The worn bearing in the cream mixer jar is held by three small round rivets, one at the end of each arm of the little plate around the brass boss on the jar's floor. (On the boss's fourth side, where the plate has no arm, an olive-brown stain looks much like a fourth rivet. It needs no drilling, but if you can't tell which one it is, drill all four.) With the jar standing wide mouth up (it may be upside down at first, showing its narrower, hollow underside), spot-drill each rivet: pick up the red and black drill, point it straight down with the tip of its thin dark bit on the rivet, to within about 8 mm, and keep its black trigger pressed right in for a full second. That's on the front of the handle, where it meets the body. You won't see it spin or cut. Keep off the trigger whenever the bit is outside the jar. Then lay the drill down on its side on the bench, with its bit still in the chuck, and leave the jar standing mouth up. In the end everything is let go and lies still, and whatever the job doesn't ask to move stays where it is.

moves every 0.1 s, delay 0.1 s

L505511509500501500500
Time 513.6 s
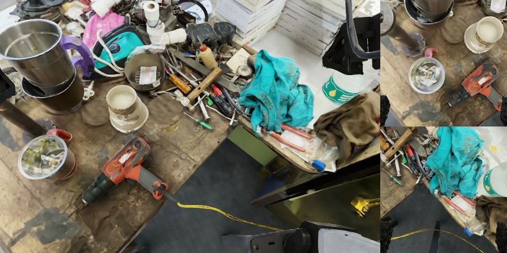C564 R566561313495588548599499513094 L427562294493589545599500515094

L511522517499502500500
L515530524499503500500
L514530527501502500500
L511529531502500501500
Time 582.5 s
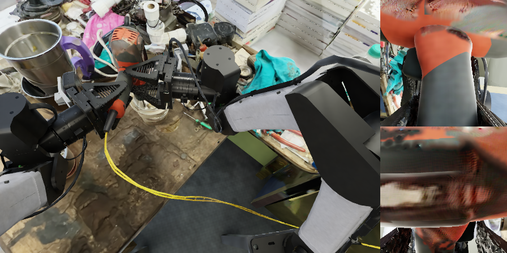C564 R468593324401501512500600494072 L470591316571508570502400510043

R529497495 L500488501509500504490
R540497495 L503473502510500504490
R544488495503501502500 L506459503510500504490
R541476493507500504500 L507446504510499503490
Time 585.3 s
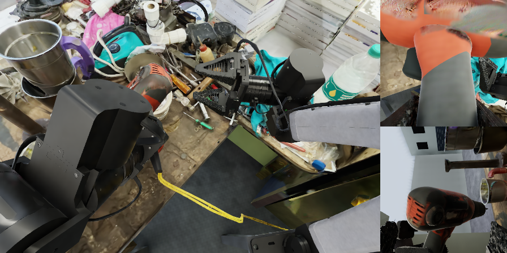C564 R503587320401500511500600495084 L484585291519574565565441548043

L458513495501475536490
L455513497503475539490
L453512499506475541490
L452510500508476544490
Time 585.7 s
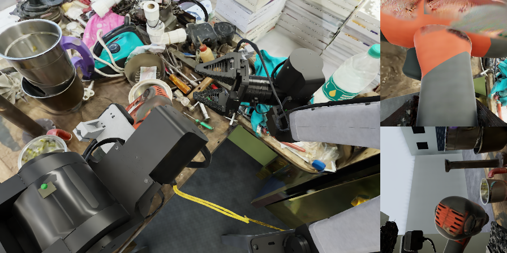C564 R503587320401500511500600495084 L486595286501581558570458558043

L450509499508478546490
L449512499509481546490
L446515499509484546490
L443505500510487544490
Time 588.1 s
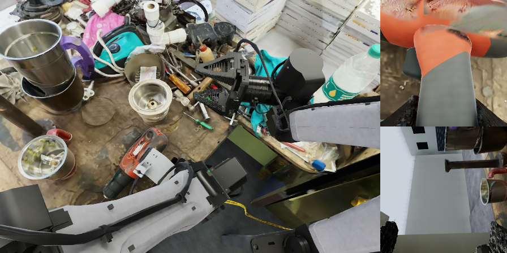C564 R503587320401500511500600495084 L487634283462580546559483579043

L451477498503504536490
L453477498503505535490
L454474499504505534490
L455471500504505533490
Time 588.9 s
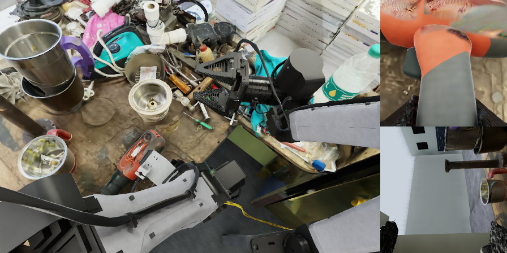C564 R503587320401500512500600495084 L486636283458579545558486580043

L455469500504505532490
L457470499503505531490
L459471498502505530490
L462473497501504528490
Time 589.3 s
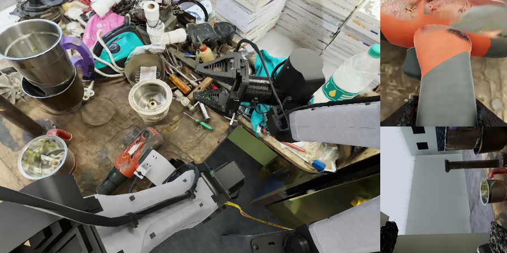C564 R503587320401500512500600495084 L484635284454575548560486579043

L465476497501504525490
L470478497500504522490
L474481497500503519490
L477483497499503517490
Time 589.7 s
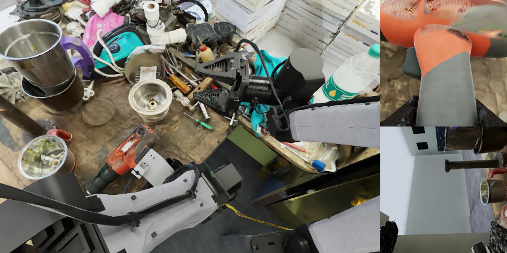C564 R503587320401500512500600495084 L480633284448570550562491578043

L480485497499502515490
L483486498500502513490
L485487500501502511490
L488488502502502509490
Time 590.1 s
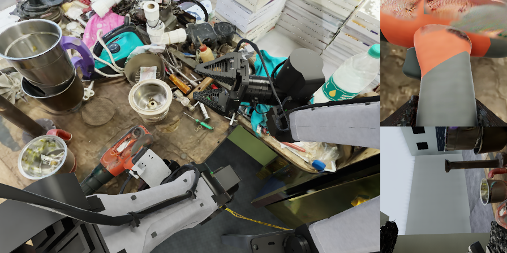C564 R503587320401500512500600495084 L477631282444568548563496578043

L491489503503502508490
L493490505504502507490
L495491506504502505490
L497492507505502504490
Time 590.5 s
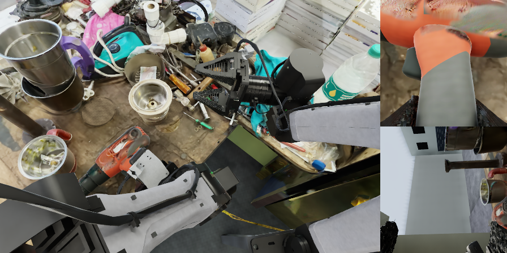C564 R503587320401500512500600495084 L475631281442567546563501578043

L498492507505502504490
L498492508505502504490
L498492508505502503490
L498493508505502503490
L499493508505502503490
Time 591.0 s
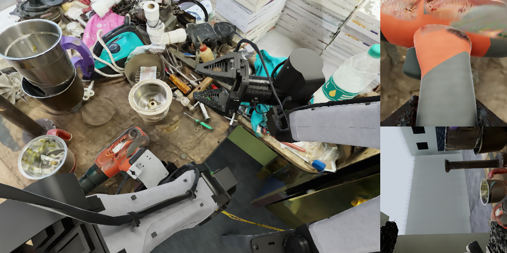C564 R503587320401500512500600495084 L475630281441566546563502578043

L499493508505503503490
L499493508506503503490
L499507508507504505490
L499522508509506507490
L499525508509506507490
L502529508510506505490
L505525510511506502490
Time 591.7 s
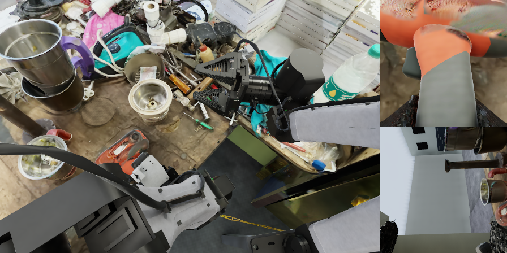C564 R503587320401500512500600495084 L473637281438562548565506576043

L505522512513507502490
L504518510512506502490
L502513508509504501490
L502510507508502500490
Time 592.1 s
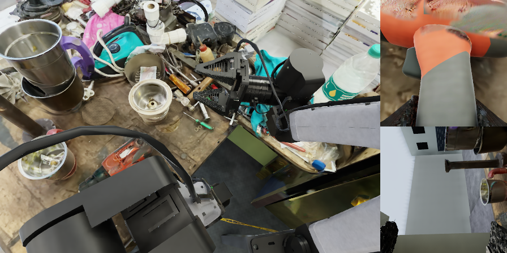C564 R503587320401500512500600495084 L474645281439559553568505573043

L500507505506502500490
L499507504505501500490
L499507503504501500490
L499508501504501500490
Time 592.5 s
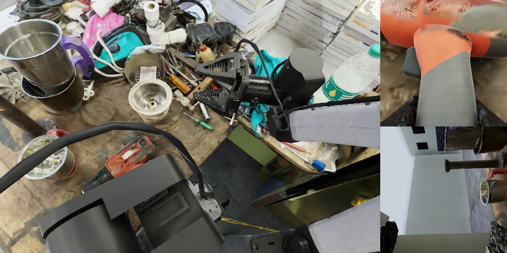C564 R503587320401500512500600495084 L475648282440560553568504573043

L498509500503500499490
L499509500
L499509500
L499509500
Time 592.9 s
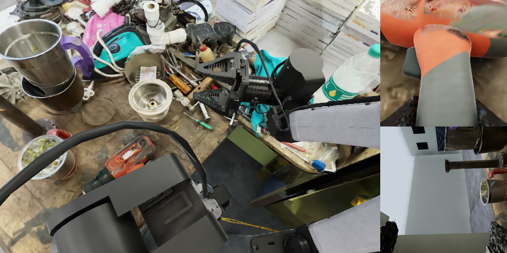C564 R503587320401500512500600495084 L475649282440559554568503573043

L499508499
L499508499
L499508499
L499508499
L499507499
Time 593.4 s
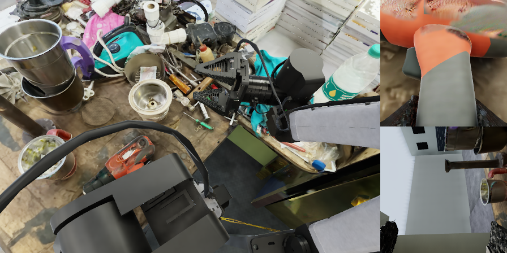C564 R503587320401500512500600495084 L475649282440558555568502573043

L500507499
L501506499
L502505499
L502505498499499497490
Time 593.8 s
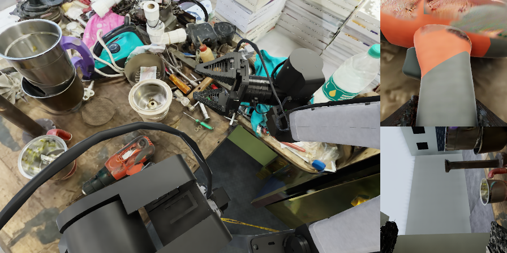C564 R503588320401500512500600495084 L475649282440556556569502572043

L502505498498499497490
L502505498498499497490
L502504498498499497490
L503504499498499497490
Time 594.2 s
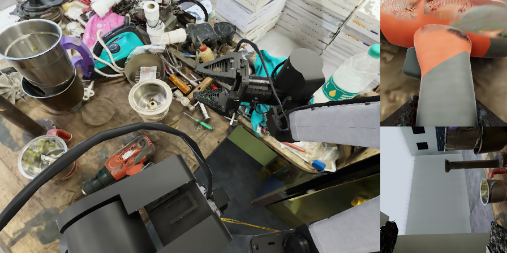C564 R503588320401500512500600495084 L474650282440556557570502572043

L502504499498499497490
L503504498498499497490
L503504499498499497490
L503504499498499497530
L503504499498499497530
L503504499498499497526
L501503497498498498500
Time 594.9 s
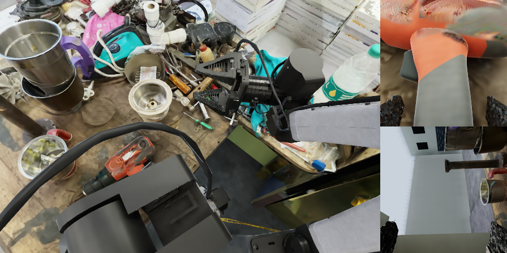C564 R503588320401500512500600495084 L475650282441556557570501571071

L501503497498498498500
L500503497498498498500
L500490497
L500477498
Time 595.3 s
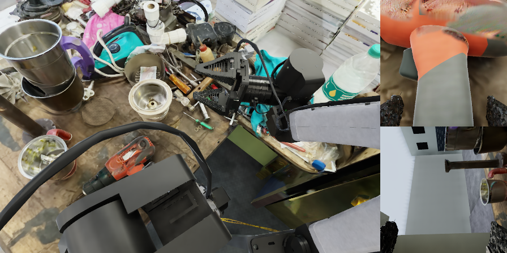C564 R503588320401500512500600495084 L475650282441557557570502572071

L500454498
L499437498
L497428497
L495426496498499504500
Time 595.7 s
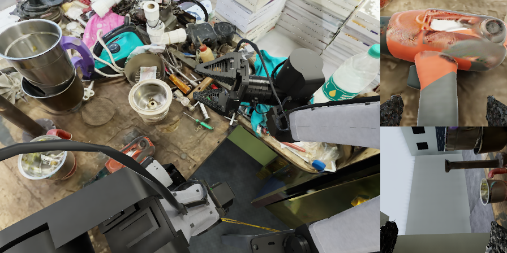C564 R503588320401500512500600495084 L477638283443559557569497572071

L492449494497499506500
L490471492496499506500
L491488492496500506500
L495493495498500504500
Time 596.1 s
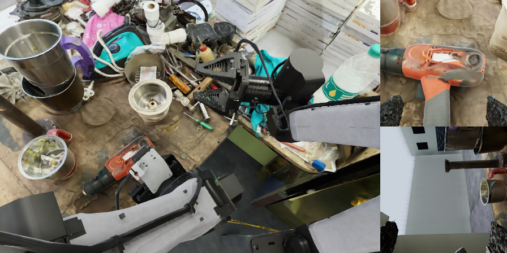C564 R503588320401500512500600495084 L476623283442559557569498572071

L497494496
L498494497
L500495498
L501496499
